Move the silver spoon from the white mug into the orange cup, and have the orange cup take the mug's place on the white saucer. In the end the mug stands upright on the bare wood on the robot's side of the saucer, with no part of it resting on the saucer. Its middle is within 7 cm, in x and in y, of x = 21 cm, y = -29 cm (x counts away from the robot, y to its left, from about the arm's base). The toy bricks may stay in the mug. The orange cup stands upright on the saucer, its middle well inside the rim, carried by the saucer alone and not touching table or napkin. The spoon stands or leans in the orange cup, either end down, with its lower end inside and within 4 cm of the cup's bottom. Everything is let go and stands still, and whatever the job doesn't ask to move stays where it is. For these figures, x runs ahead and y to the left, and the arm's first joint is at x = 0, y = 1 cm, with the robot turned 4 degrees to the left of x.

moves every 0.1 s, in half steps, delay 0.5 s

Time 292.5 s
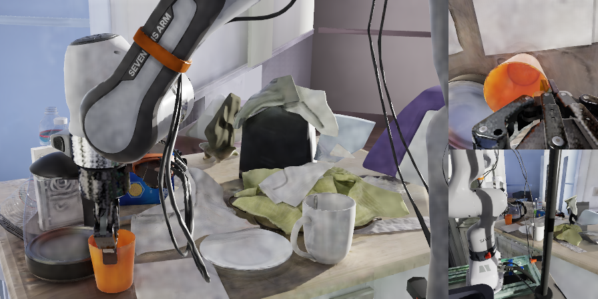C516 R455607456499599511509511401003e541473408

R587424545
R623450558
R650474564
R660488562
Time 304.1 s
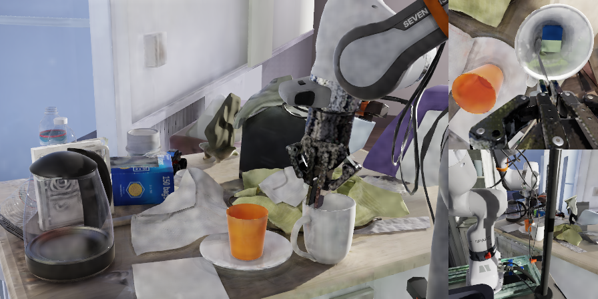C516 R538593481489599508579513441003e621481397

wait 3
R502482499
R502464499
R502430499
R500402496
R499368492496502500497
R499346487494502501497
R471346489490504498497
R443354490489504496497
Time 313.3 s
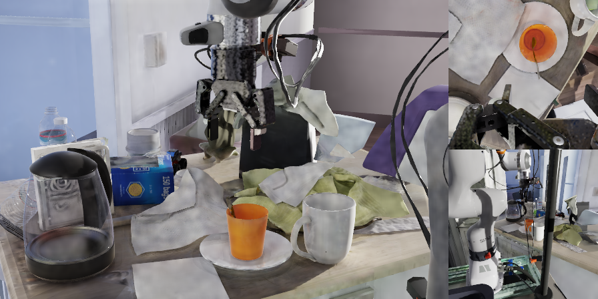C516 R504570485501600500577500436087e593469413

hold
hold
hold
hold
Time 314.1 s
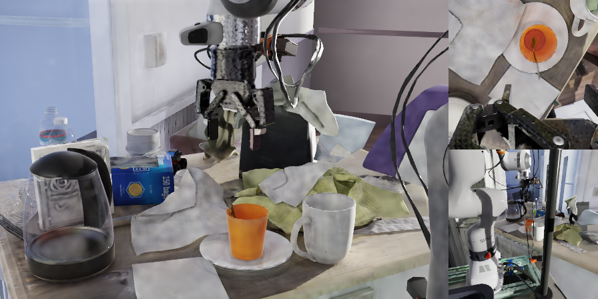C516 R503570485501600501577500436087e593469413

hold
hold
hold
hold
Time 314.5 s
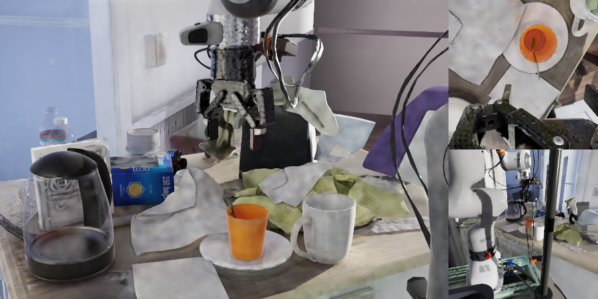C516 R503570485501600501577500436087e593469413

done
